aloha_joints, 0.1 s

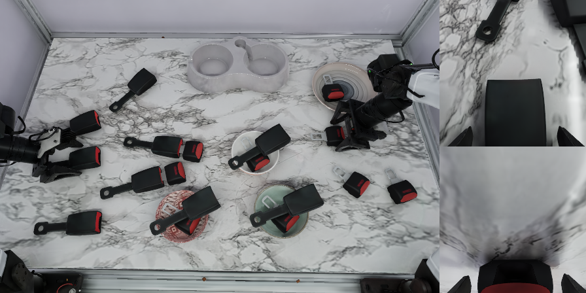R joints 5 120 82 -50 -23 94, 382 -304 22, -1 40 -92, -100 -1 0, 79. L joints 19 112 58 -45 45 101, 307 374 23, 13 -70 -70, -98 -18 0, 78. Camera 1 -6 720, 44 2 -90, 1 -100 -1
[0.325, 1.948, 1.010, -0.780, 0.790, 1.761, 0.83, 0.084, 2.099, 1.431, -0.880, -0.405, 1.641, 0.84]

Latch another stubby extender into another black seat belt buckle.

[0.323, 1.949, 0.992, -0.752, 0.792, 1.744, 0.83, 0.084, 2.099, 1.431, -0.880, -0.405, 1.641, 0.84]
